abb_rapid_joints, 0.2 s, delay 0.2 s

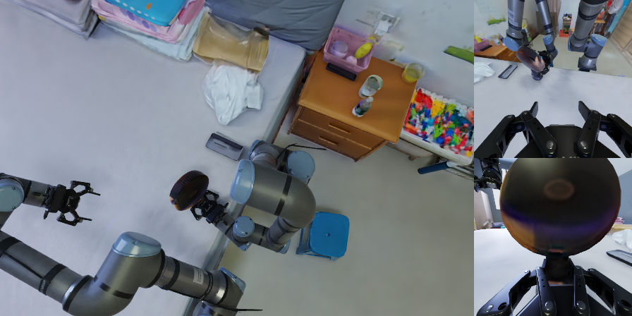R joints 11 -117 -137 -89 22 164, 328 -37 48, 98 -17 -10, -17 -99 0, 50. L joints -86 -132 -44 -141 79 170, 562 193 261, -70 -24 -67, -32 95 0, 88. Camera 71 23 1341, 14 -22 -97, -86 -52 0
T_ROB_R: MoveAbsJ [11.4,-117.2,-137.1,-89.3,22.1,164.4], vmax, fine, tool0;
T_ROB_R: g_MoveTo 49.7;
T_ROB_L: MoveAbsJ [-86.3,-131.8,-44.5,-140.5,79.0,169.7], vmax, fine, tool0;
T_ROB_L: g_MoveTo 87.6;

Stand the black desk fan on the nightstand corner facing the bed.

T_ROB_R: MoveAbsJ [11.4,-105.3,-135.9,-102.4,22.1,164.4], vmax, fine, tool0;
T_ROB_R: g_MoveTo 9.4;
